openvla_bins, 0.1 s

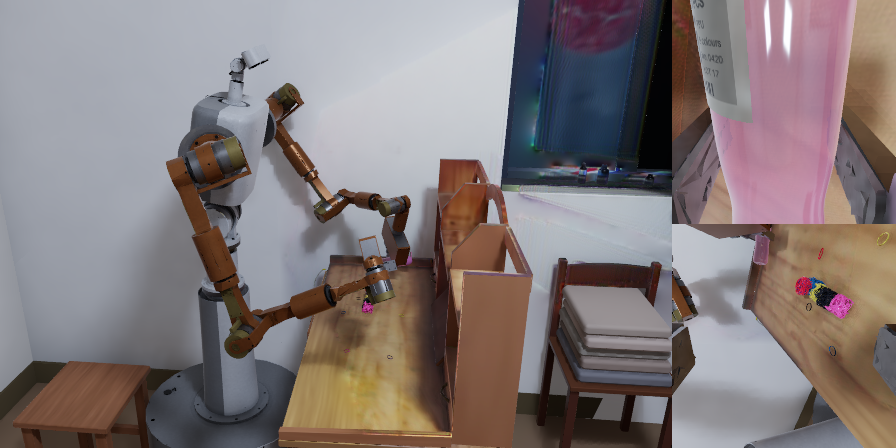R 109 129 1661, 9 14 99, 23 96 -16, 63. L 190 134 2149, -10 72 68, 22 69 -69, 34. Camera 914, 0 -94 -34

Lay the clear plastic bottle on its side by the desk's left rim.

128 128 128 128 128 128 187 127 132 131 128 128 128 71
